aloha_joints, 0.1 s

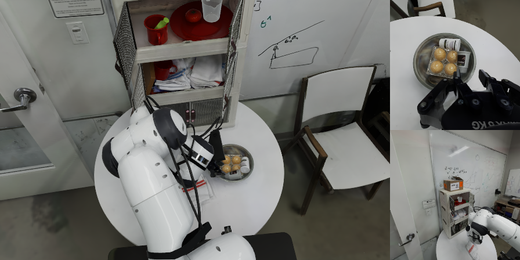R joints 26 67 -31 -112 -29 165 -52, 516 -152 143, 1 -58 -81, -100 -5 2, 45. Camera -118 18 1389, 56 -5 -83, -9 -100 0
[0.459, 1.167, -0.538, -1.950, -0.514, 2.888, -0.907, 0.52]

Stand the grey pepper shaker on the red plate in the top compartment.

[0.474, 1.250, -0.564, -1.866, -0.492, 2.843, -0.854, 0.51]
